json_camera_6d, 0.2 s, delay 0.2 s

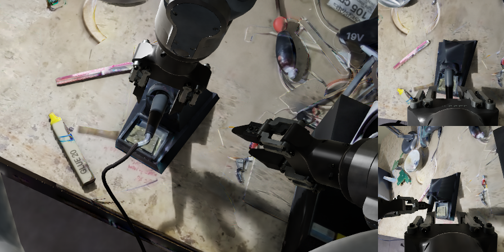R 71 19 882, -60 -15 78, 54 64 54, 40. L -43 -29 937, -22 40 89, 93 36 7, 41. Camera 870, 24 -50 -83
{"right": {"position": [0.071, 0.019, 0.882], "rotation": [0.585, -0.752, 0.305, 0.541, 0.641, 0.544], "gripper": 0.040}, "left": {"position": [-0.043, -0.029, 0.937], "rotation": [0.295, -0.842, 0.451, 0.929, 0.364, 0.072], "gripper": 0.041}}

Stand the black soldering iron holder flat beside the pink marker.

{"right": {"position": [0.071, 0.019, 0.882], "rotation": [0.584, -0.752, 0.306, 0.540, 0.642, 0.544], "gripper": 0.040}, "left": {"position": [-0.024, -0.059, 0.879], "rotation": [0.299, -0.845, 0.442, 0.929, 0.365, 0.069], "gripper": 0.052}}
